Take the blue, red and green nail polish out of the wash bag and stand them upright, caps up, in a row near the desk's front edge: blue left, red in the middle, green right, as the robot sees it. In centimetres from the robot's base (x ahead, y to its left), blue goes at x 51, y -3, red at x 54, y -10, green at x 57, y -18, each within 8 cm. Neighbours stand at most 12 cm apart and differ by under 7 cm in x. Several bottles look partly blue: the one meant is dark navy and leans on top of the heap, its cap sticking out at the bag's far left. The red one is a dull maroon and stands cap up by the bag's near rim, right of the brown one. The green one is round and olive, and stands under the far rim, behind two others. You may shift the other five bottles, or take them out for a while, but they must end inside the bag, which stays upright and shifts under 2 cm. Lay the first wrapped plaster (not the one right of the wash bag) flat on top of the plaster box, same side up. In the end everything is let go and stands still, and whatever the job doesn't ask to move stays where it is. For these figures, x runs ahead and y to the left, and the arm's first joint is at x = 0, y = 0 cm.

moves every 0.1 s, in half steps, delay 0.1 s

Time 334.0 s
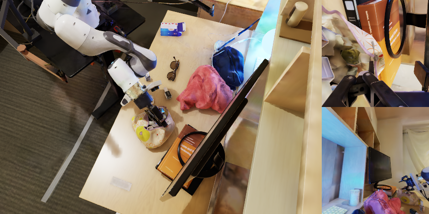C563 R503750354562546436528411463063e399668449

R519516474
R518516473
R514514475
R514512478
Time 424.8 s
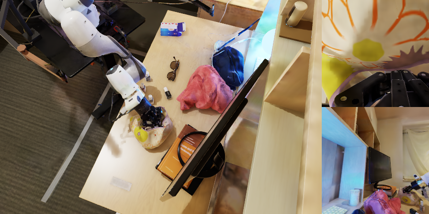C563 R500765357559559446563508577000e408664451

R499502504
R499500504
R499500504
R499500504
R499500504
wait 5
R496494502
R496492502
R495490504
R495486504
R494486501
R494488501
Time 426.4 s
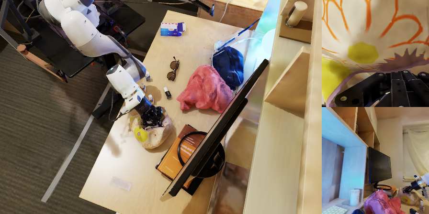C563 R500765358559560446562508578000e408664451

R496490499
R496490499
R496492499
R497492500
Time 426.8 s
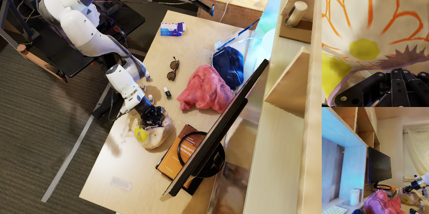C563 R500765358559560446562508578000e408663451

R497494500
R499496502
hold
hold
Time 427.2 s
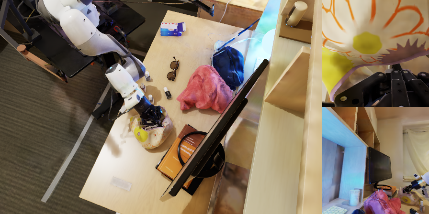C563 R499764358559560446562508578000e407662451

R500502500500500497520
R500500497500500497520
R500500497500500497517
R501500498500500497507
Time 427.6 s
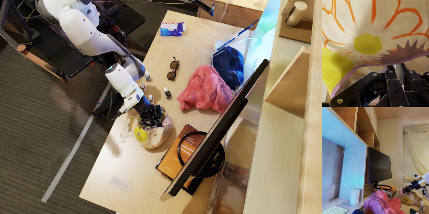C563 R499764358559560446562508578017e407662451

R504500501
R504502501
R504502501
R503504500
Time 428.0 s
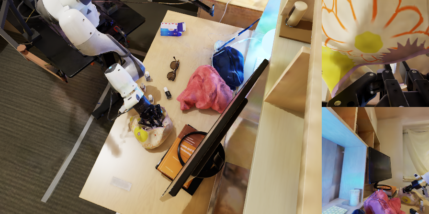C563 R499763358560560446562508578020e407662451

R501504498
R501504498
R501502496
R501500496
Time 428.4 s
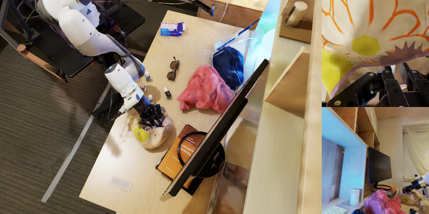C563 R499764358560559446562507578020e407663451

R501500496
R501498496
R502500497
R502500497
R502500497
R502500497
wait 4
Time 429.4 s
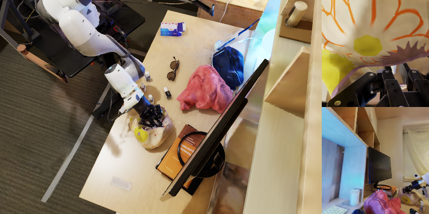C563 R499764358560559446563507578020e407663451

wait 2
R504500498497500500500
R506500495
R508502493
R506502492494502501500
R503504492
R500504493
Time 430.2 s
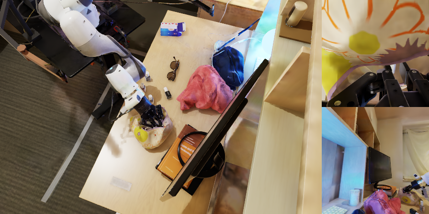C563 R501764357560558446563508578020e407664451

R498504493
R498502493
R495500494
R495500494
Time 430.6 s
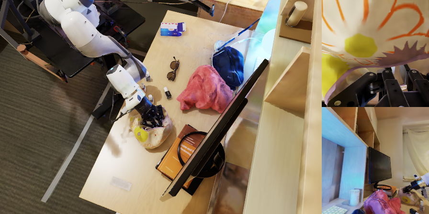C563 R501764357561558445563508578020e408665451

R495502496
R497502498
hold
hold
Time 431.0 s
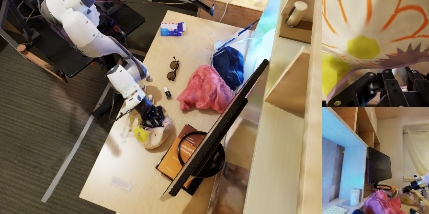C563 R501764356560557444563509577020e409665451

hold
hold
hold
hold
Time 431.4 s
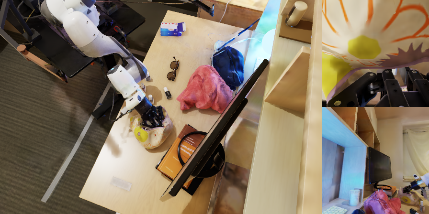C563 R501764356560557444563509577020e409665451

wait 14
R500502500500498500500
hold
R503502500498498499500
R504502501
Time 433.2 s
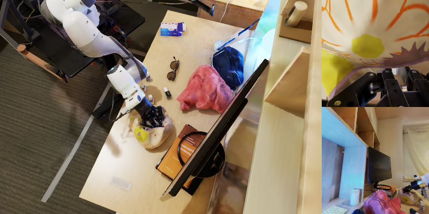C563 R501764356559557444563510577020e409665451

R504502501
R504502501
R504502501
R504502501
R504502501
R504502501
R504502501
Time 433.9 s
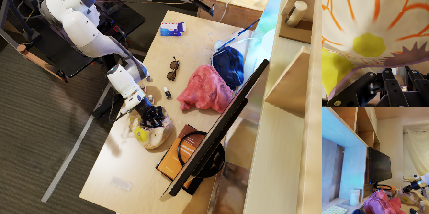C563 R501764356560557444563511577020e409665451

R504502498
R504502498
R502500497
R502500497
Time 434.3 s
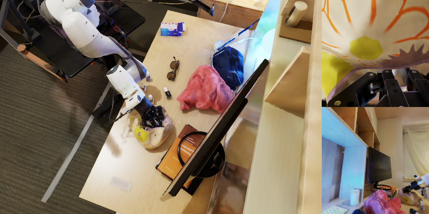C563 R501764356560557444562510577020e409665451

R502500497
R502500497
R501500496
R501500496
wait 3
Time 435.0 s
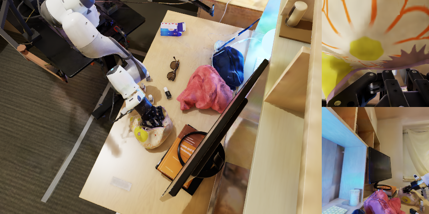C563 R501764356560557444563510577020e409666451

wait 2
R503500500
hold
R504500498
R507500498
R507500498
R506500499
R506502499
R504500501
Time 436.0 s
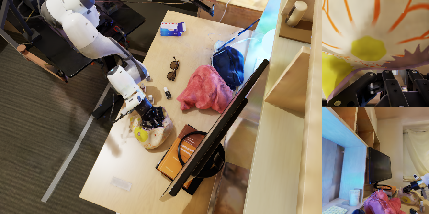C563 R501764355560556444563510577020e409667450

hold
hold
hold
hold
hold
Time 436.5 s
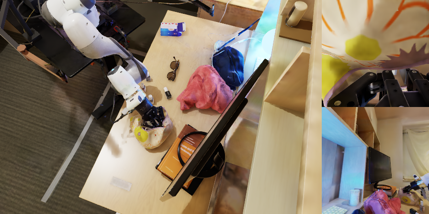C563 R502764356561556444563510577020e409667450

R500502497500502500500
R499502494
R499502494
R499504494
R499504494
R498504496
R498502496
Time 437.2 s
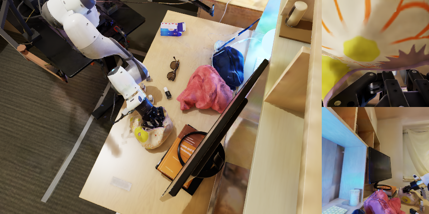C563 R502765355561556444563510577020e409667450

R498502496
hold
hold
hold
hold
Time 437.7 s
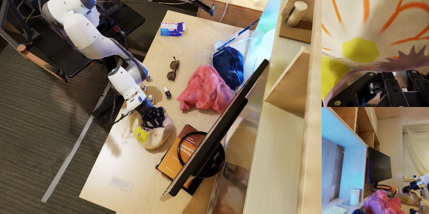C563 R502765355560556443563510577020e410667450

hold
hold
hold
R499502502
R499504502
R500504500
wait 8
R500504500500500500480
R500504500500500500480
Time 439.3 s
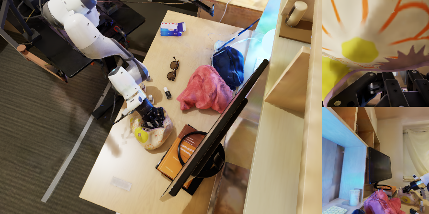C563 R502765355560556443563510577019e410667451

R500504503500500500483
R500504503500500500484
R500504503500500500484
R500500500500500500484
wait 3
R497498500498496499490
R496496502495492496490
R495494504494488495490
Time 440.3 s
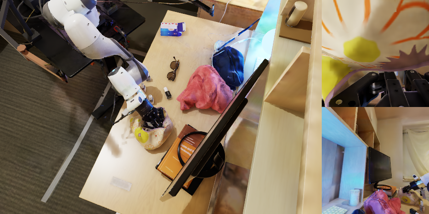C563 R502765354560556443563510577016e409668450

R492492507493488492490
R492490507494488491490
R493488510494490491490
R494488508496492492490
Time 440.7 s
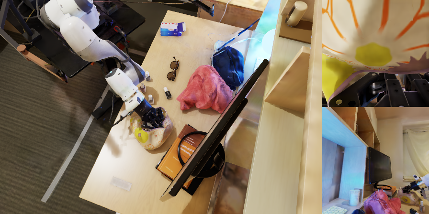C563 R502765355564554445559512580016e406670449

R497490508498494493490e463514493
R498490506498496493490
R498490506496496495490
R496490505
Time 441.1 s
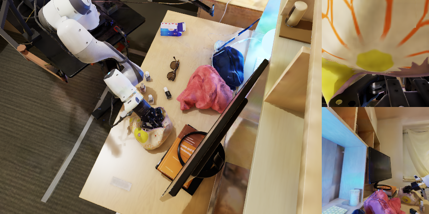C563 R501765355565552445558511580016e403672449

R496490505
R496490505
R498490503
R498490503
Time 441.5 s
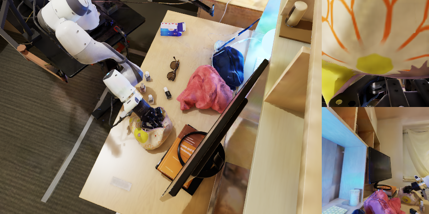C563 R501765355567551446557511581016e401673448

R500490503
R500490503
R502490504
R503490502
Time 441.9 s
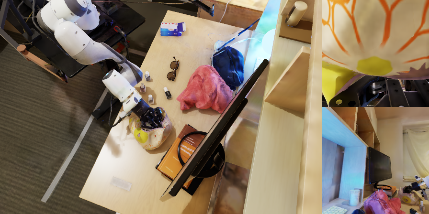C563 R501765355567551446557511581016e400674448

R503490502
R502490501
R502492501
R500494500
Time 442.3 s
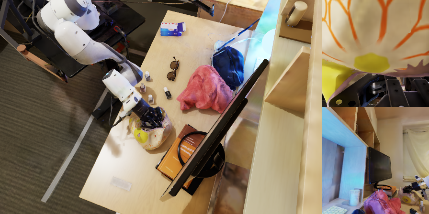C563 R501764356567550445557511581016e400673448

R499496502
hold
hold
hold
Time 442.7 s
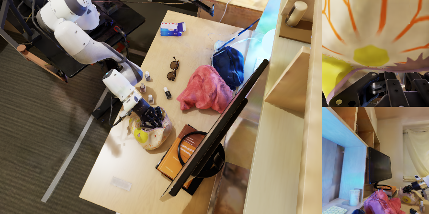C563 R501763356567550446557511581016e400673448

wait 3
R497502498
R496500499
R493500500
R493500500
R493500502
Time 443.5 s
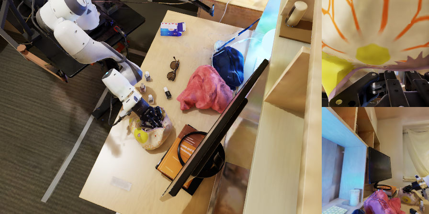C563 R501763356567550446557512581015e400672448

R493498502
R496498502
hold
hold
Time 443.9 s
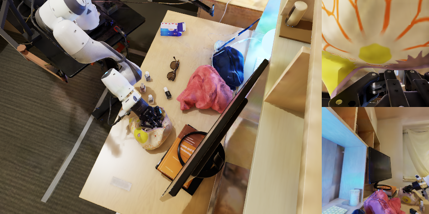C563 R500763356567550446557512581015e399672448

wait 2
R497500500
R496500502
R496498502501500496490
R496496502e477514498
R498496503500498493490
R500494503499498492490
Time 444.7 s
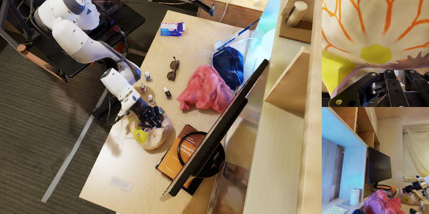C563 R499762356567550446557511581015e398671448

R503500502499498492490
R506504502499496492490
R510502500499496492490
R510502497500496490490
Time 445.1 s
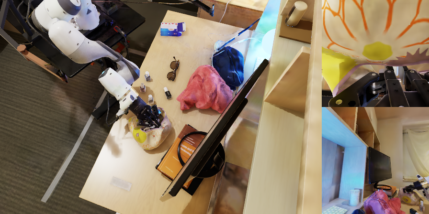C563 R498762357569549447557510582015e395672448

R511502496499498492490
R509502494499498492490
R510502493499498494490e481536498
R512502491
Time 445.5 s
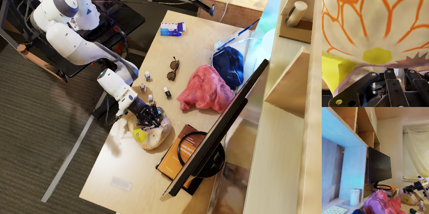C563 R498762358571547447556508583015e392674447

R510502490
R507502490
R506502492
R505502494
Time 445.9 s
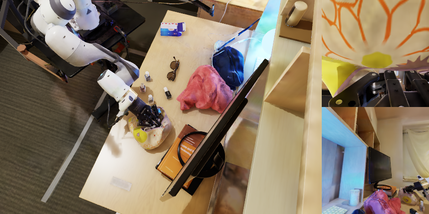C563 R499762358572546448555507583015e390677447

R502502497
hold
hold
hold
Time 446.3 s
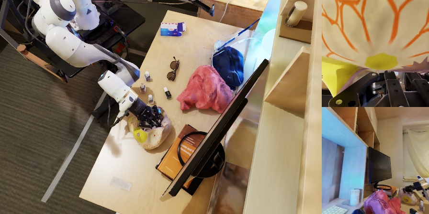C563 R499762357572545448556507583015e390679447

hold
R500500503
R498500503498500499490
R498500503
R496500505
R496500505
R495498504498500496490
R495498504e486510499
R493498502
R494496501
R496494502
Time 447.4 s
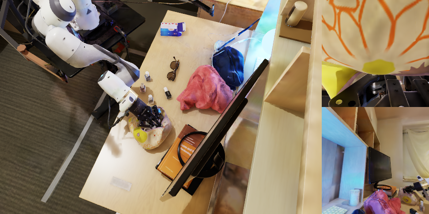C563 R499762357572545448555508583015e390679447

R498496503
R499496504
R499498504
R499498504
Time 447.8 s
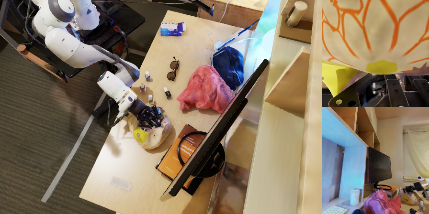C563 R499762357573544447556507583015e389680447

R499500504
hold
hold
hold
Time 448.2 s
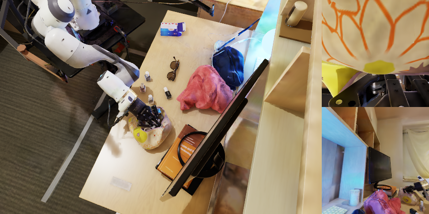C563 R499762357573543447556507583015e388680447

hold
hold
hold
R498498499
R497498500
R496498499
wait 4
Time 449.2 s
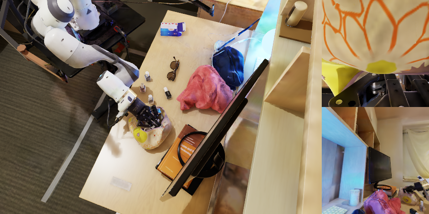C563 R498762357573543447556507583015e388680447

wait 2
R498498503
R498498503
R496498505
R498498503
R498498503
hold
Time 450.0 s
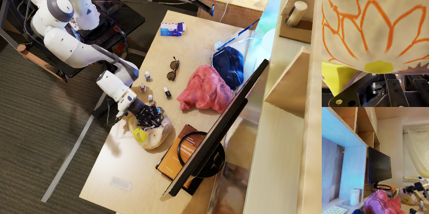C563 R498762358573543447556507583015e388680447

hold
hold
hold
hold
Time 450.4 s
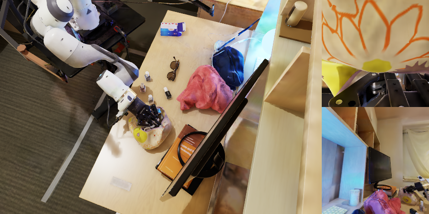C563 R498762358573543447555507583015e387680447

hold
R497500498
R497498498501502498490
R496498499501502496490
R496496499502504494490
R496496499502504491490
R498496499503504490490e479524502
R501496498503504490490
R504494498504504488490
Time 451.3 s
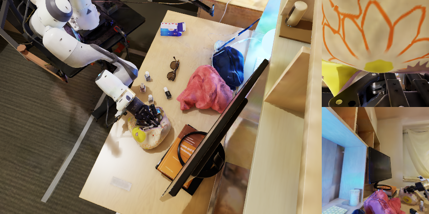C563 R496761358573543447556506582015e386680447

R505496496503502490490
R508496496502502491490
R508498496500502493490
R508498496499500494490
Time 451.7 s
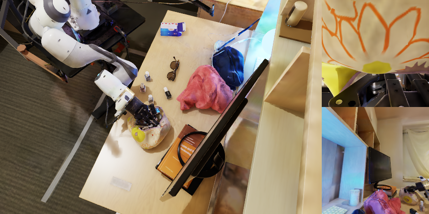C563 R496761359574542447557504582015e384681447

R508500496
R505500494
R502502494
R502502494
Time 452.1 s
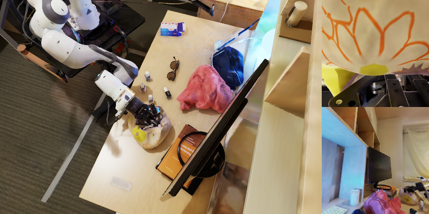C563 R497761359575540447557502582015e383683448

R502502494
R502502497
hold
hold
